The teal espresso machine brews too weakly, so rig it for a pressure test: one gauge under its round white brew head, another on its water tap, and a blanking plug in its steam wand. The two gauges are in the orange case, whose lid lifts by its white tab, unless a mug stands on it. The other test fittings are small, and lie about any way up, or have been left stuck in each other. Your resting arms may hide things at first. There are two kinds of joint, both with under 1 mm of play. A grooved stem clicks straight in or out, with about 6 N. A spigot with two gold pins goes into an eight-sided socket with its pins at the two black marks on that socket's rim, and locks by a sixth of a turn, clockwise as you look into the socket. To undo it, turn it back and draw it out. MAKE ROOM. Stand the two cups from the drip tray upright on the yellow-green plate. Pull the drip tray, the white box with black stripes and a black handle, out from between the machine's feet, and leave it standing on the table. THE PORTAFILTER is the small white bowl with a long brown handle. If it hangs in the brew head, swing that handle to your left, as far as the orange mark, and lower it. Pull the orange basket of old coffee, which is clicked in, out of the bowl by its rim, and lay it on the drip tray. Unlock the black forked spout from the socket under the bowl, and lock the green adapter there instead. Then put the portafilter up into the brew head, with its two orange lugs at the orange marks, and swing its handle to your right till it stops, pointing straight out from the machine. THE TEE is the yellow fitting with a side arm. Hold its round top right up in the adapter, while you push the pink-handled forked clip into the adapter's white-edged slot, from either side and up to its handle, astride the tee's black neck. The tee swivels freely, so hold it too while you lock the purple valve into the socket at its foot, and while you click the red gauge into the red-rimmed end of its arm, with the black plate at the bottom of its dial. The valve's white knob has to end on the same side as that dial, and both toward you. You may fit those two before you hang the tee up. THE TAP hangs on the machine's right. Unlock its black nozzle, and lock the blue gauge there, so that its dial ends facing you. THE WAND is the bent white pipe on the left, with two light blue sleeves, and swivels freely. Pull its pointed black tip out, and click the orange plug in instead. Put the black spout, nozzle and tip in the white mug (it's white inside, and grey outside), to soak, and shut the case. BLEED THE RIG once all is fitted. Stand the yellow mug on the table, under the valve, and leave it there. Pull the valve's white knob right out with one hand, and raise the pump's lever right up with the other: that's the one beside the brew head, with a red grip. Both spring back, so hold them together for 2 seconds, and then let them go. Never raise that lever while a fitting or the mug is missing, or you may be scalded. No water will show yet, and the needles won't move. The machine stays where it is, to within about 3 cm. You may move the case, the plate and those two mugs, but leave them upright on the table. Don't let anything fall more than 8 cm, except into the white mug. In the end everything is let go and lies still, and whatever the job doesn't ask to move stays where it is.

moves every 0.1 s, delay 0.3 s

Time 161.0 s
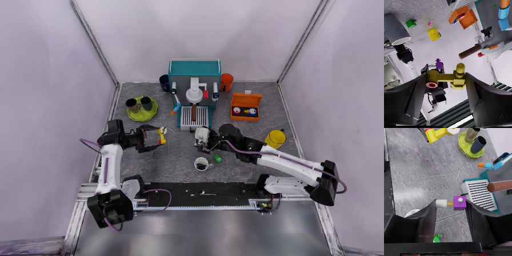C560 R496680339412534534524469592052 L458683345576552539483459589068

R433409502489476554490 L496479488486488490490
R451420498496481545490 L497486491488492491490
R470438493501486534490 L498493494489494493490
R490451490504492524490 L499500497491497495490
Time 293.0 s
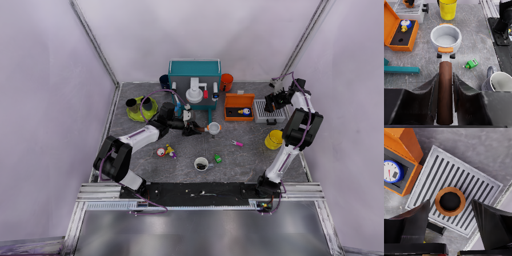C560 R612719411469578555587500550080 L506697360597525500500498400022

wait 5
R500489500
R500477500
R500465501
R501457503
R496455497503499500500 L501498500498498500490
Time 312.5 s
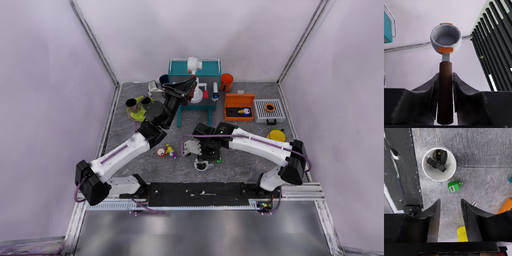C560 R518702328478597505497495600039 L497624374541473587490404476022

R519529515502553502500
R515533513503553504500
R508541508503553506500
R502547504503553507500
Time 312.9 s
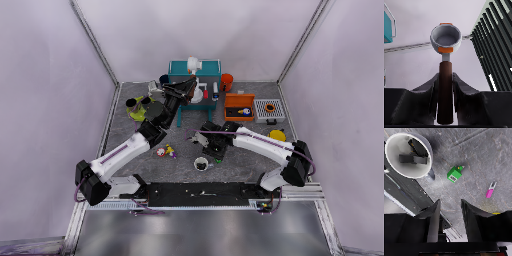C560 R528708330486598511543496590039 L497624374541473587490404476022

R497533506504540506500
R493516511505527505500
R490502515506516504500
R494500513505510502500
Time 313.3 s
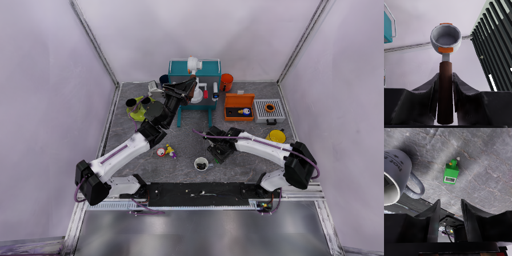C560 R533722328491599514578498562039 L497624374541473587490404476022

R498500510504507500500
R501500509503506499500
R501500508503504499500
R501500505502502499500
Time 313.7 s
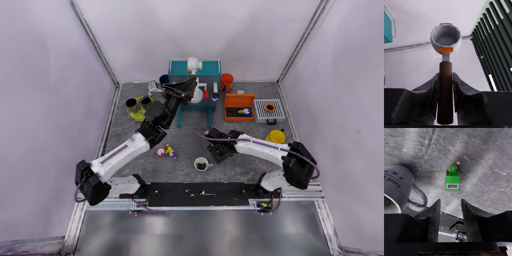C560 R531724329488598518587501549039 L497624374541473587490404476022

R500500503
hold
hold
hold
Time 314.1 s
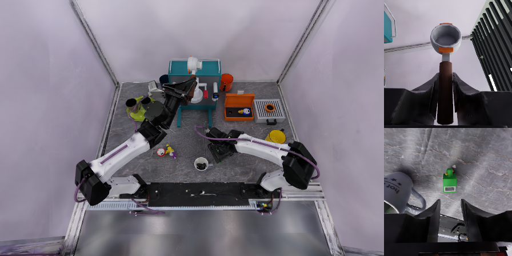C560 R531724331490597521589499546039 L497624374541473587490404476022

hold
R498508501
R497515502499500501500
R497519502
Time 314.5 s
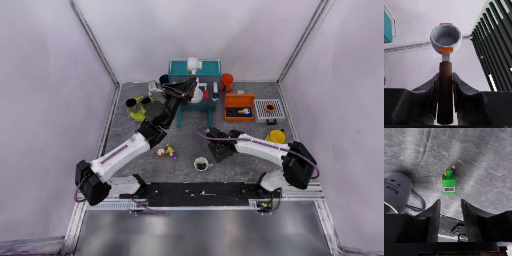C560 R531724331490597522589499546039 L497624374541473587490404476022

R499521500
R501516498
R500513498
R501512498
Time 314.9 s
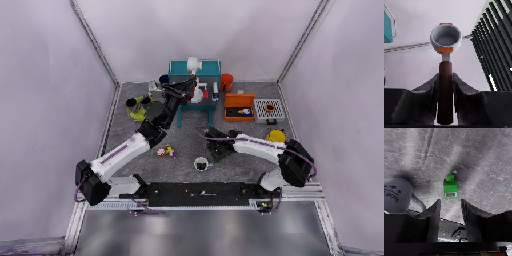C560 R530727332489597522589499545039 L497624374541473587490404476022

R502514497
R503515497
R503515497
R503514497
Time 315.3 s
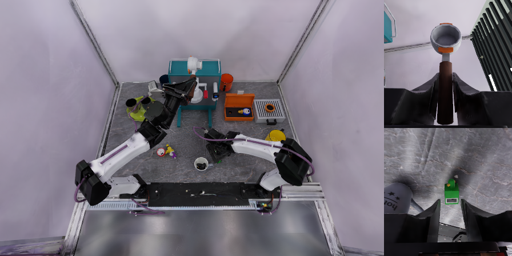C560 R529730333489597523589500545039 L497624374541473587490404476022

R503511496
R504508496
R504506495
R504506495
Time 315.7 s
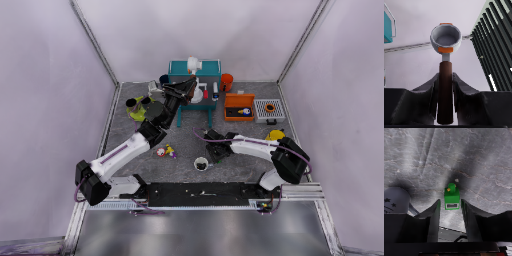C560 R529733334489597522589500545039 L497624374541473587490404476022

R505506494
R505506494
R505505494
R502502496
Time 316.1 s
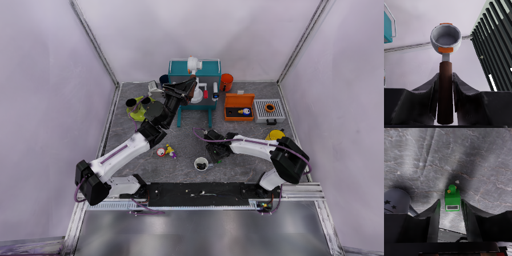C560 R529733334488597523589500545039 L497624374541473587489404476022

hold
hold
R500500500500499501461
R500500500500500501461
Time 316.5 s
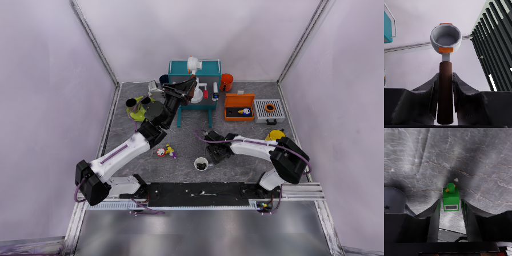C560 R530735333490597521589500545039 L497624374541473587489404476022

R500500500500500501474
R500499500500500500475
R500499500500500500475
hold
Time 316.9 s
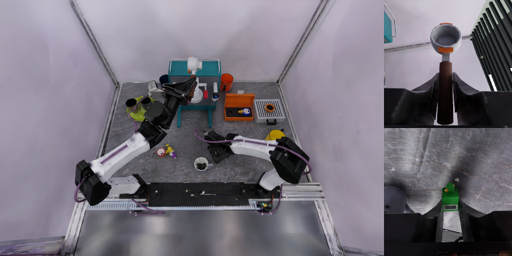C560 R530735332489597520589500546026 L497624374541473587489404476022

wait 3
R500482500
R500465500
R501447503502498500490 L500502499502501504490
R499434507505496502490 L500503498504501507490
R505430512512489501490 L502509493510503520490
R514433516518484499490 L502514490516504531490
R520439521523479497490 L502519487521505540490
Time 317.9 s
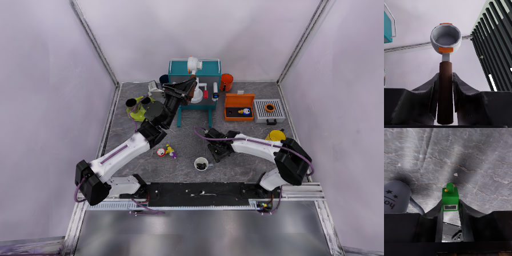C560 R529727333488597521589501546026 L497624373541473587490404475022

R522442527527477496490 L503524484524505545490
R521447532530476497490 L505530484526506547490
R519450535531475497490 L507535485528506548490
R516454537533475498490 L507538486530507548490
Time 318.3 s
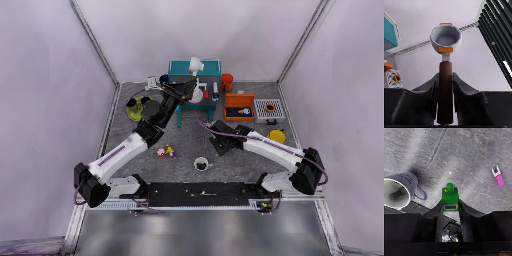C560 R531709337480592534581496558026 L497624371550472582510408462022

R512459538534474499490 L506539486531507547490
R509465536535474500490 L505537485533508545490
R506468535535473501490 L504536484535508543490
R500466534536472502490 L503535485538509540490
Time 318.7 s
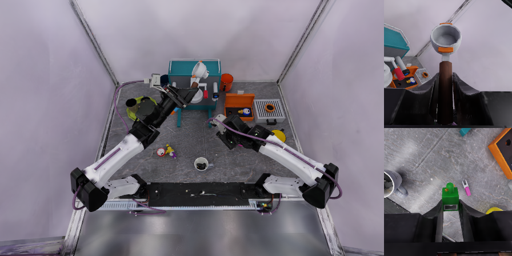C560 R538696346471581552567478571026 L498629367565474571540432439022

R496464533537471503490 L503535485539510538490
R490462531538470504490 L502534486541510536490
R487462528538470504490 L502532486542511534490
R483459524540469504490 L502531485544512531490
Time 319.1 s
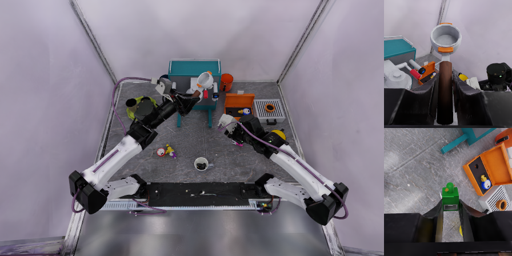C560 R545691355460564565551457574026 L499635363580480557552474419022

R481457521541469505490 L501530485545512529490
R478454515542470505490 L501531485546513526490
R477452511543470505490 L502529484547514523490
R474449505545471504490 L502528484548515520490
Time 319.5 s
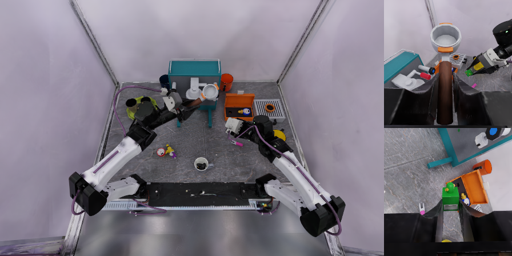C560 R547687363444544570536437569026 L500641359590486541543522413022

R474447500546472504490 L502526483549516517490
R473448495546474503490 L502524483550517513490
R473448491546475503490 L502522482551518510490
R473448485547476502490 L502522481552519506490
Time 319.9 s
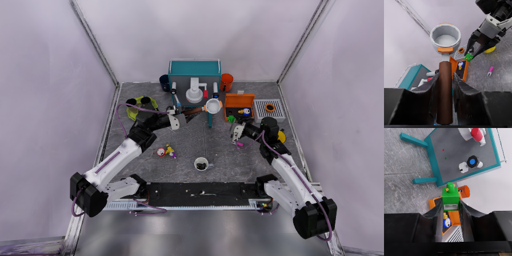C560 R543680367427520565525419553026 L501648355597493523522564426022

R474448481548478501490 L503523481552519504490
R474448474550480500490 L503526481551520501490
R474448469551481499490 L503526481550520499490
R476452465548484498490 L502524481545519496490
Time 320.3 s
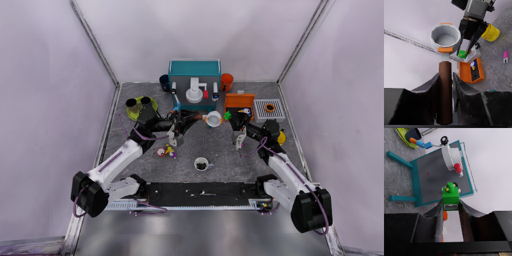C560 R536671367414497550518405525026 L502653350600496503505592462022

R476460463544485498490 L501522482540517495490
R480473465531490499490 L499517486528512496490
R483485470520494500490 L498512491517507497490
R489494479510497500490 L497511495508503499490
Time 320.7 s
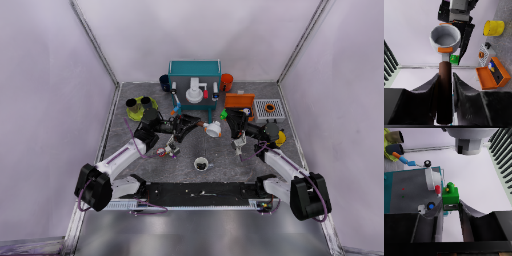C560 R530660361406482530515402488026 L503658346598498483503600505022

R494495488506499501490 L498513498
R498496498 L498516500
R498500502 L498516502497499502490
R498500502 L499515502496499502490
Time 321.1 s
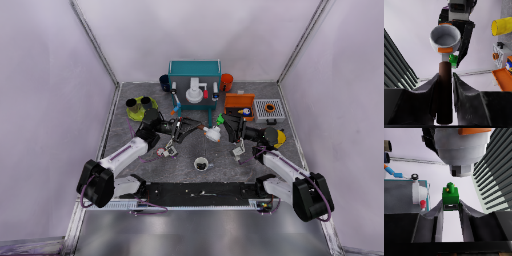C560 R525656352404478518516406468026 L503657343596498474509596525022

R498500502 L500509502497499502490
R499500502 L500504502
R499500502
hold
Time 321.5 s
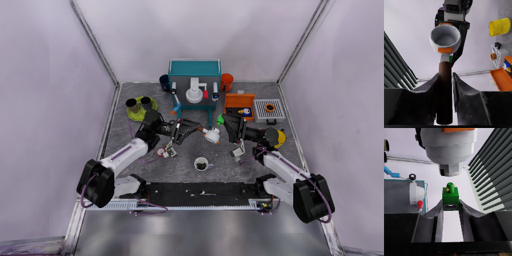C560 R525655351404478517516407467026 L503661343597499474508597525022

hold
hold
hold
hold
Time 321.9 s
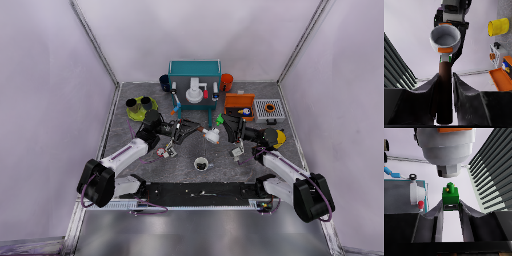C560 R525655352404477518516407468026 L503661343597499474507597524022

L500498500
L500497500
L500497500
L500497500
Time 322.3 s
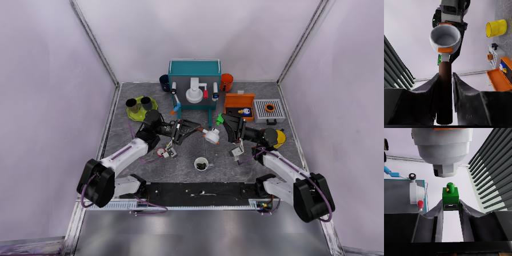C560 R525655352405477519516407467026 L503662343597500474506597523022

L500496500
L500497500
L500497500
L500497500
L500497500
L500497500
L500497500
L500498499
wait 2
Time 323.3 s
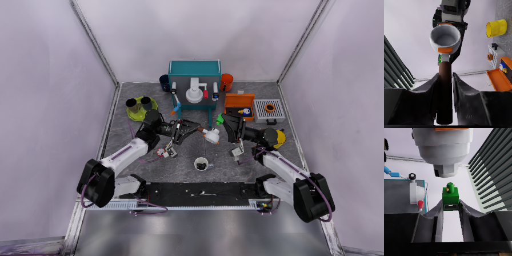C560 R525655352405477519516407467026 L503662343597500474507597523022

hold
R500502497501500499490
R499505495
R499505495
R498503495502500499490
R499502496503500499490
R499501497503501499490
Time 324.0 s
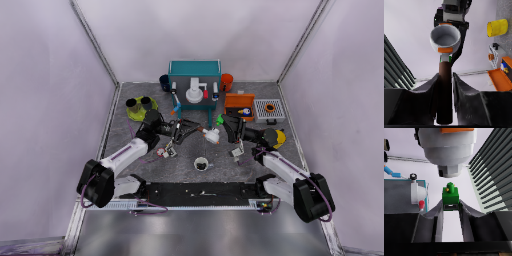C560 R524657351404477518516407468026 L503661343597499474507597523022

R500501497
R498500495
R497501494
R498502496
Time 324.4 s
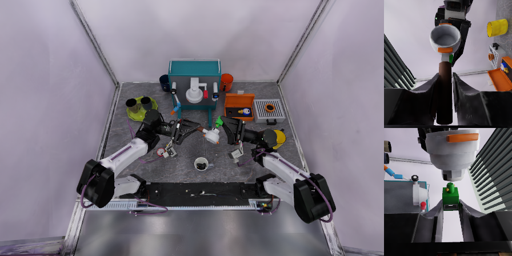C560 R524657350404478518516407467026 L503661343597499474507597523022

hold
R501501503
R501502504
R501501503
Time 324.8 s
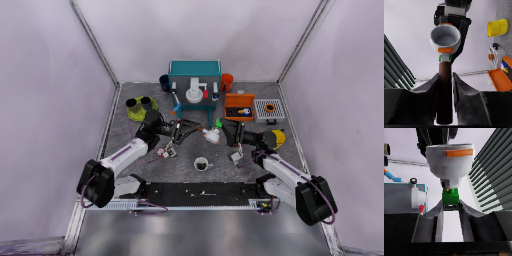C560 R523657348404477516516408465026 L503661343597499474507597523022

R501501502
hold
hold
hold
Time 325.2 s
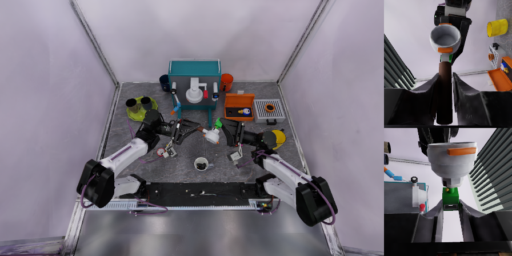C560 R523658348404478518515407465026 L503661343597499474507597523022

hold
hold
R503498500
R505497501
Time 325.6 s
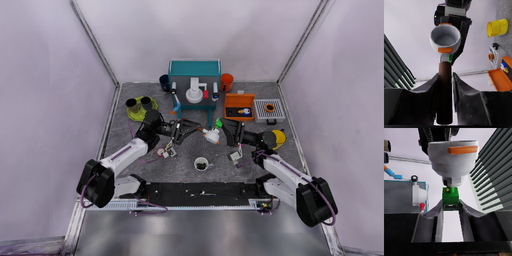C560 R523658349404478519515407465026 L503661343597499474507597523022

R506497501
R505497499
R503497498
R500497495
R498498493
R498499493
R499501495
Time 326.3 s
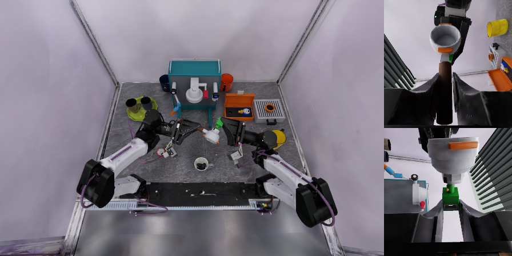C560 R524658349404478519514407465026 L503661343597499474507597523022

R499502498
R499502500
hold
hold
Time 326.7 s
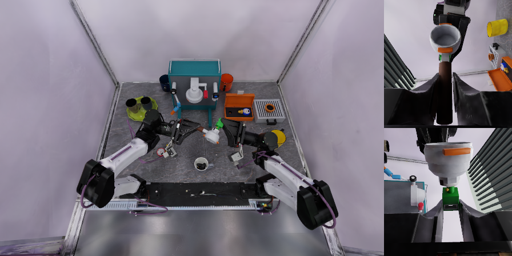C560 R524657348404477518515408464026 L503661343597499474507597523022

hold
hold
R499501498
R498501497
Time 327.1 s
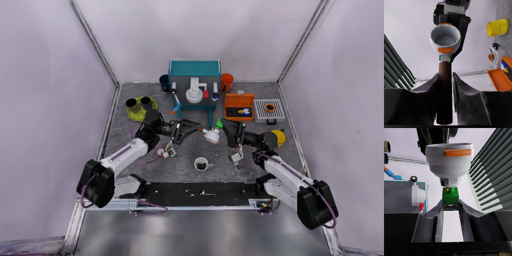C560 R524657347404478518515407465026 L503661343597499474507597523022

R498502495
R498501495
R498501495
R498501496
R498502496
R499502497
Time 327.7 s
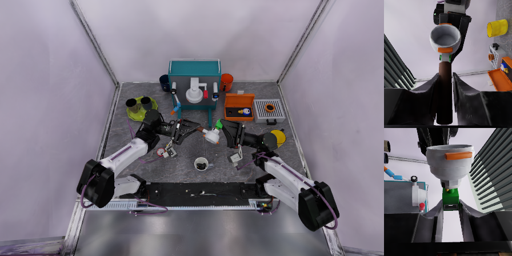C560 R523657347405477520515407465026 L503661343596499474507597523022

R499502497
R499502497
R499502497
R499501497
R499501497
R499501497
R499501498
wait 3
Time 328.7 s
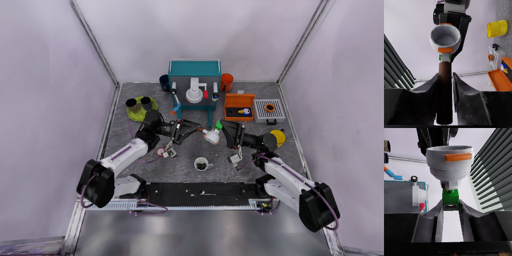C560 R523658346405477520515407465026 L503661342596499473507597523022

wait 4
R497501497
R496501494501498499490
R495502493
R495503493
R496503493501499500490 L500499502
R498502496
R499502498 L500499502
R499502498 L500499502
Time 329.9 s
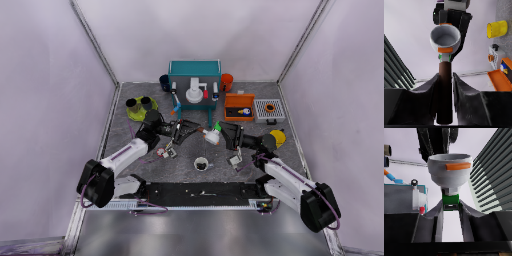C560 R522658344404478517515408464026 L503661342596499473507597523022

R499502498 L500499502
R499502498 L500499502
R499502498 L500499502
R499502498 L500499502
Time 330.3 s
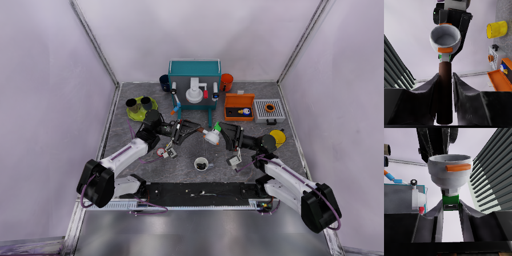C560 R522658344404478517515408464026 L503661342596499473507597523022

R499502498 L500499502
R499501498 L500499502
R499501498 L500499502
R499501499 L500499502
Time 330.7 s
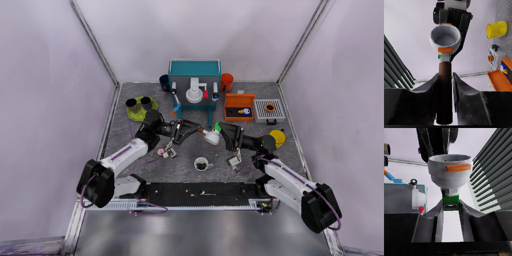C560 R522658344404477518515408463026 L503662342596500473507597523022

R499501499 L500499502
R499501499 L500499502
R499501499 L500499502
R499501499 L500499502
R499501499 L500499502
L500499502
hold
hold
L500499502
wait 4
R500499501493503488490
R501498503486507478490
R502497502481510468490
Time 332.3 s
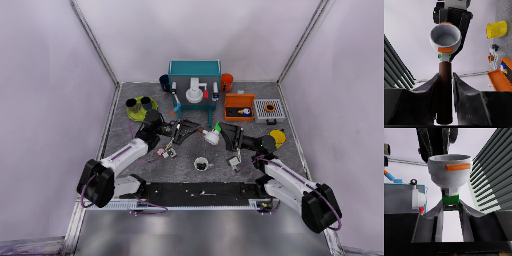C560 R521658343404477518515408463026 L503662342596500473507597523022

R502500502477512463490
R503506503473514458490 L500506501497500502490
R505512502470516454490 L500512501495500503490
R507519502467518451473 L502518502492500504490
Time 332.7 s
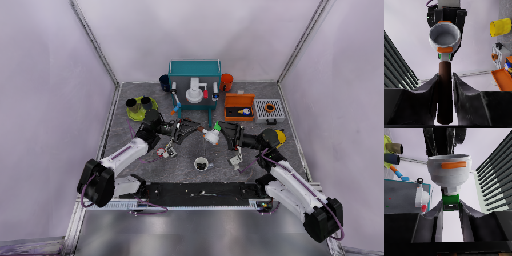C560 R521655343403493521500405469026 L503659342596498473509596527022

R510523501465519449471 L503523501491501505490
R513525498466519450469 L505525500490501506490
R516524496469518453466 L506526499491502506490
R518520494478515467465 L506526498491502506490
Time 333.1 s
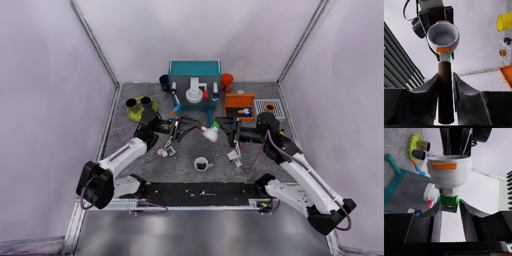C560 R519651344409530528465407488033 L501655343597496474512594531022

R518516494487511479465 L505524497491502505490
R514514493493506489465 L505521495492503505490
R513506492497503493490 L504516493494503503490
R511504494498502494490 L504514493495503503490
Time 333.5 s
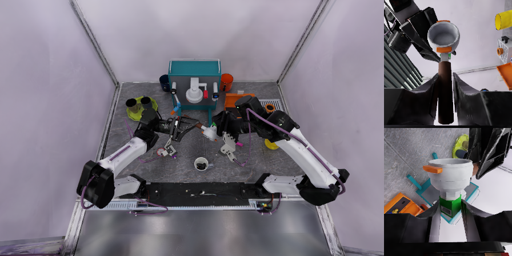C560 R519656346434570526432429518036 L501657345597497476510595530022

R510502495500501495490 L503512495495502503490
R509500497501501496490 L501510496496502502490
R507498499501500497490 L500509498496502502490
R506496501 L500508499496501502490
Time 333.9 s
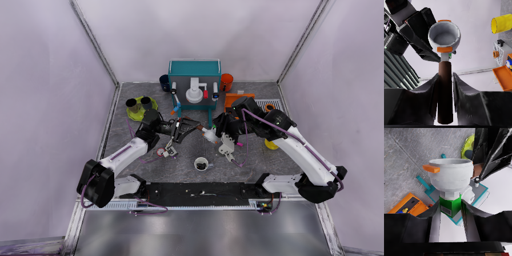C560 R520658344438575524430433524036 L502659343597498475509596527022

R505496502 L499507500496501502490
R504496502 L499507500497501502490
R504496502 L499507500497501502490
R504496502 L499507501496501502490
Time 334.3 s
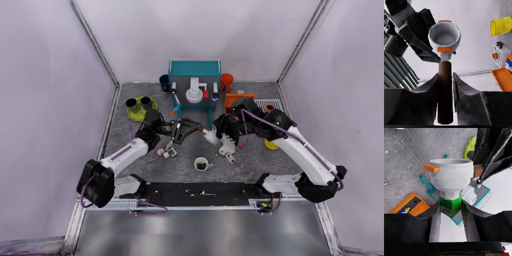C560 R521659343439576522428435525036 L503659342597498474509596527022

R503497502502501500517 L499507500496501502490
R502497502501501500517 L499507500496501502490
R502497502501501500517 L499507500496501502490
R497493506503502503500 L499501495498503501490
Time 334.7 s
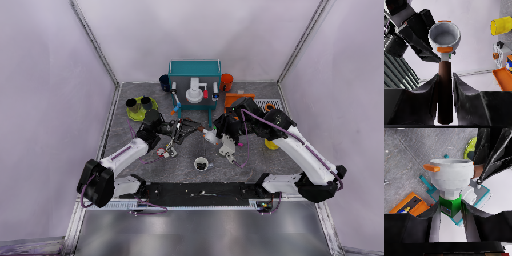C560 R521659343440577522427436524036 L503659342597498474509596527022

R494492510504503505500 L499496491501505499490
R493491511504503506500 L499494490502505499490
R492491511504503506500 L499493491503504498490
R492492511504503506500 L499493492503504498490
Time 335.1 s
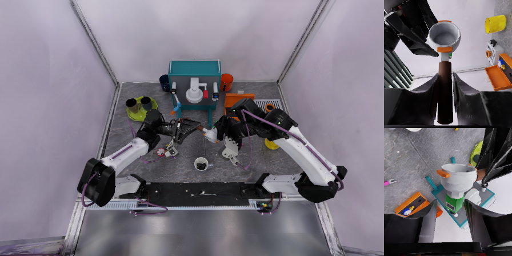C560 R523661340444580519423441524052 L503663345598500478505597522022

R493493511503503505500 L499493493503503498490
R495496509503503504500 L499494494503502498490
R497499506501502502500 L499495496503501499490
R499501504 L500497498
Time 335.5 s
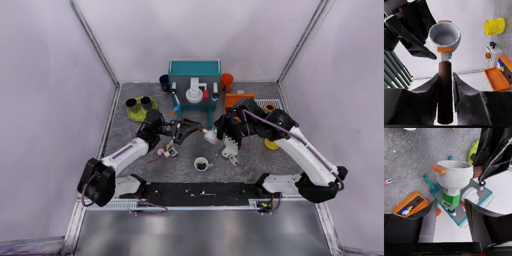C560 R523659341441578521425438523052 L503663344597500476505598521022

R501502502
R501503501
R501503500 L501501502
R501503500 L501501502
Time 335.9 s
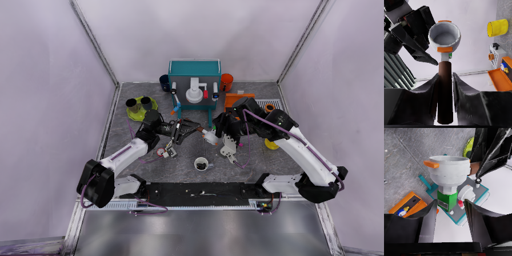C560 R521658343439576523428435523052 L502661343597499474507597523022

R501503500 L501501502
R501503500 L501501502
R501503500
R501503500 L500499502
